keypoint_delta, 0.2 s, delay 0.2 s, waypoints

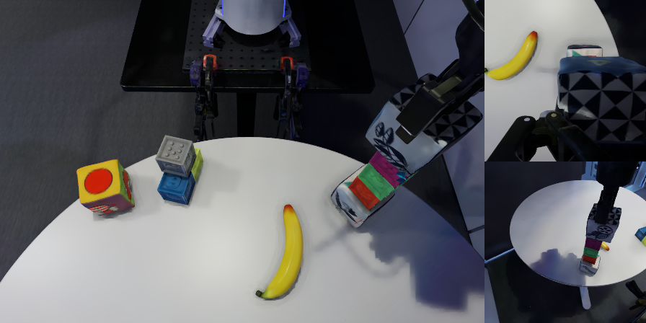R 223 316 215, -2 100 1, 83 1 56, 69. Camera 615, 0 89 45, 100 0 0

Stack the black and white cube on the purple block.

R510505495537501519470499474
